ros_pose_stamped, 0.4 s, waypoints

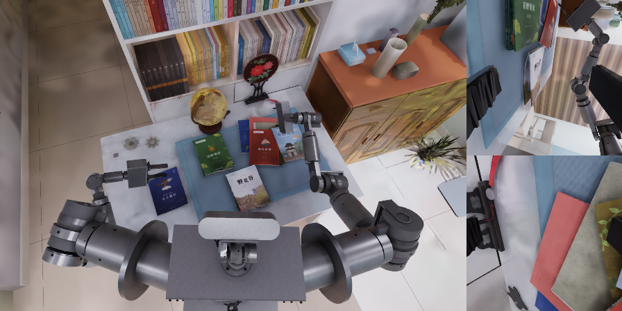R 791 -241 75, 59 18 -79, -76 -22 -62, 95. L 398 334 159, 30 -91 -28, 19 -23 95, 68. Camera -146 24 1358, 47 -1 -88, 1 -100 2
right_pose: {position: {x: 0.7915, y: -0.2408, z: 0.0747}, orientation: {x: -0.757, y: 0.566, z: -0.195, w: 0.262}}
right_gripper: {position: 0.0954}
left_pose: {position: {x: 0.3977, y: 0.3340, z: 0.1594}, orientation: {x: 0.783, y: 0.169, z: 0.062, w: 0.595}}
left_gripper: {position: 0.0683}

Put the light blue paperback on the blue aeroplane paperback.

right_pose: {position: {x: 0.7716, y: -0.2478, z: 0.0767}, orientation: {x: -0.756, y: 0.567, z: -0.195, w: 0.262}}
right_gripper: {position: 0.0960}
left_pose: {position: {x: 0.3978, y: 0.3341, z: 0.1594}, orientation: {x: 0.783, y: 0.169, z: 0.062, w: 0.595}}
left_gripper: {position: 0.0684}
